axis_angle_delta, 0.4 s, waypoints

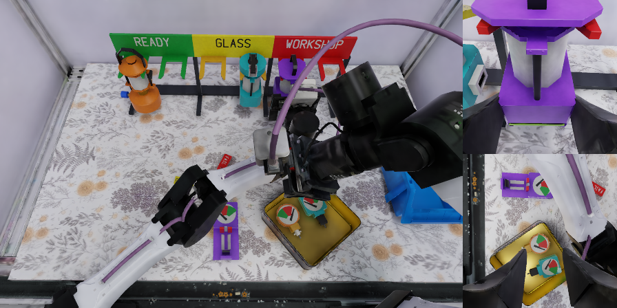R 212 -86 270, 5 66 -75, 99 7 13, 39. L 549 -152 100, 100 2 2, 2 -100 2, 68. Camera 14 7 708, 50 0 -87, 1 -100 1

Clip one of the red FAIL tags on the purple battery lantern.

right position: 0.0 0.0 0.0; rotation: 0.48 -0.88 0.00 0.1; gripper: 4.0
left position: 0.5 0.0 -0.5; rotation: 0.67 0.34 -0.66 1.5; gripper: 2.6
